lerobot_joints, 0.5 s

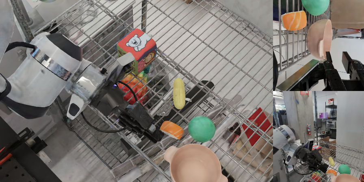R joints 26 47 -11 -113 -74 111 -112, 558 -85 94, 18 -94 -29, 5 -29 96, 26. Camera 338 -246 837, 32 33 -89, 71 -70 0
{"j1.pos": 26.1, "j2.pos": 47.3, "j3.pos": -10.8, "j4.pos": -113.0, "j5.pos": -73.6, "j6.pos": 110.7, "j7.pos": -112.3, "grip.pos": 30}

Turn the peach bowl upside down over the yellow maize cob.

{"j1.pos": 22.8, "j2.pos": 56.9, "j3.pos": -10.6, "j4.pos": -100.7, "j5.pos": -67.4, "j6.pos": 108.2, "j7.pos": -115.7, "grip.pos": 29}
